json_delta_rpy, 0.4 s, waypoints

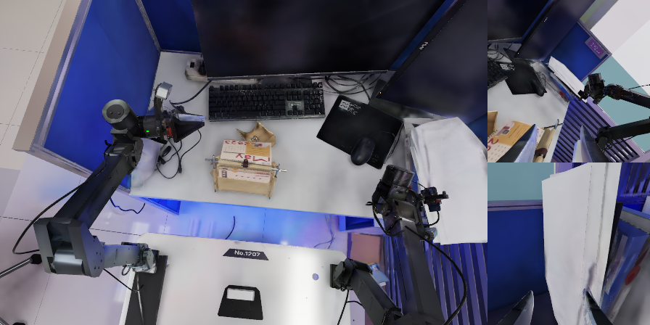R 220 -500 180, 8 -91 -40, -4 40 -91, 39. L 358 141 298, 20 -98 1, -71 -13 69, 39. Camera 71 13 906, 30 1 -96, 8 -100 1

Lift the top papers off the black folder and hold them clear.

{"right": {"position": {"x": -4.6, "y": -7.5, "z": -72.5}, "rotation": {"roll": -18.9, "pitch": -1.0, "yaw": 8.6}, "grip": 0.46}, "left": {"position": {"x": 0.2, "y": 0.0, "z": 0.0}, "grip": 0.46}}
